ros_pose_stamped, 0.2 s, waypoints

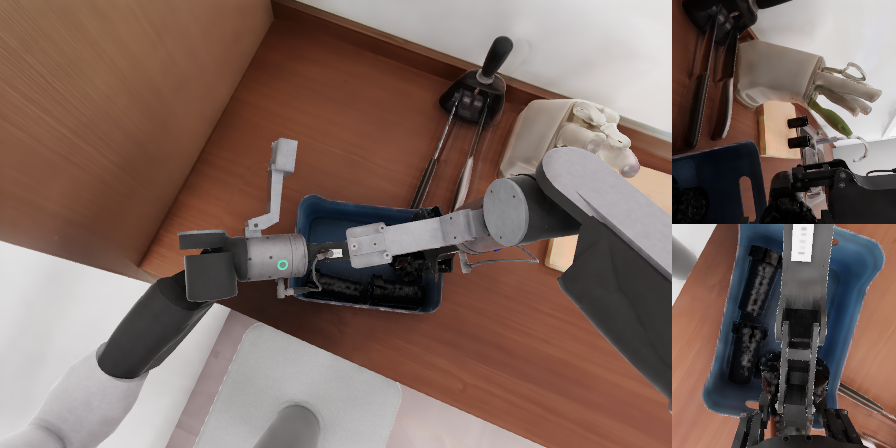R 416 -66 162, -1 22 -98, 86 50 10, 43. L 401 -36 167, 48 -82 -31, -3 -37 93, 70. Camera 249 -5 770, 24 10 -97, 38 -92 0
right_pose: {position: {x: 0.4159, y: -0.0661, z: 0.1615}, orientation: {x: -0.491, y: -0.864, z: -0.093, w: 0.057}}
right_gripper: {position: 0.0425}
left_pose: {position: {x: 0.4006, y: -0.0358, z: 0.1673}, orientation: {x: 0.799, y: 0.127, z: 0.216, w: 0.547}}
left_gripper: {position: 0.0697}

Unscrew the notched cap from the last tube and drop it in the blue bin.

right_pose: {position: {x: 0.4158, y: -0.0660, z: 0.1618}, orientation: {x: -0.491, y: -0.864, z: -0.094, w: 0.058}}
right_gripper: {position: 0.0005}
left_pose: {position: {x: 0.4017, y: -0.0368, z: 0.1693}, orientation: {x: 0.798, y: 0.126, z: 0.217, w: 0.548}}
left_gripper: {position: 0.0663}
